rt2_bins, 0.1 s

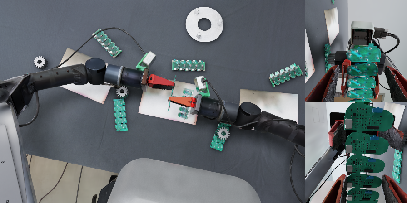R 344 12 126, 4 100 -1, 4 -1 -100, 36. L 388 30 128, -3 -100 0, 1 0 100, 53. Camera 213 51 919, 15 3 -99, 17 -98 0

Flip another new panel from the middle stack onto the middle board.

0 128 125 125 115 127 127 179 126 143 127 136 127 128 93
